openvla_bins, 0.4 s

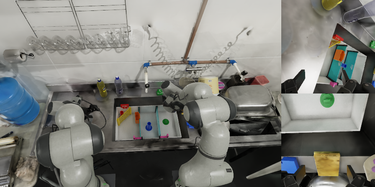R 330 112 1365, 47 49 73, -3 -82 57, 88. L -326 144 1216, 50 17 85, 72 -63 -29, 79. Camera 1250, 0 -56 -83

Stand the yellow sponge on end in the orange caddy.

136 138 143 128 128 128 254 128 128 128 128 128 128 231
